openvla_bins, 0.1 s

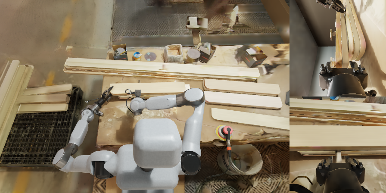R -45 14 1333, 0 -13 99, 100 -3 0, 41. L -258 -63 1356, 60 -71 36, 1 46 89, 65. Camera 1254, -1 -47 -88

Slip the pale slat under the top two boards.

128 127 127 128 128 128 121 128 128 128 128 128 128 192
